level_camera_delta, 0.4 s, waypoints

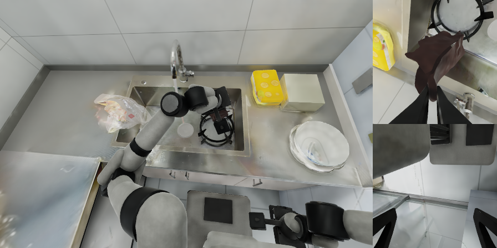R 229 652 -98, -9 93 -35, 16 37 92, 89. L 66 520 330, 26 89 38, -93 34 -16, 9. Camera 933, -9 89 44, 99 10 0

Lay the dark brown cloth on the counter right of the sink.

R500500500500500500500 L519474495504504497491
